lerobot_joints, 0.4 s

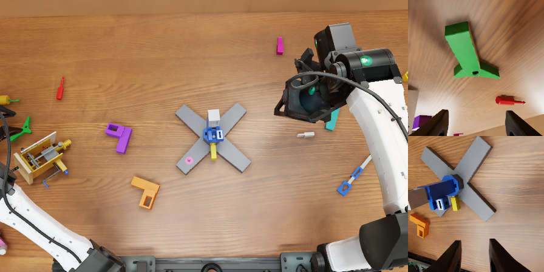R joints 7 95 92 -78 -23 17, 319 -144 227, 12 40 -91, -8 -91 -41, 24. L joints 49 144 126 -79 35 -65, 374 528 62, 34 -47 -81, 88 45 11, 48. Camera 21 36 913, 34 -1 -94, -2 -100 0
{"right_j1.pos": 7.2, "right_j2.pos": 94.7, "right_j3.pos": 92.0, "right_j4.pos": -78.5, "right_j5.pos": -22.5, "right_j6.pos": 17.1, "right_grip.pos": 25, "left_j1.pos": 48.5, "left_j2.pos": 144.3, "left_j3.pos": 125.6, "left_j4.pos": -79.3, "left_j5.pos": 34.7, "left_j6.pos": -64.7, "left_grip.pos": 49}

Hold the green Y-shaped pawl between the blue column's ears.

{"right_j1.pos": 7.2, "right_j2.pos": 94.7, "right_j3.pos": 92.0, "right_j4.pos": -78.5, "right_j5.pos": -22.5, "right_j6.pos": 17.1, "right_grip.pos": 25, "left_j1.pos": 51.5, "left_j2.pos": 145.5, "left_j3.pos": 131.2, "left_j4.pos": -82.3, "left_j5.pos": 30.0, "left_j6.pos": -71.9, "left_grip.pos": 50}
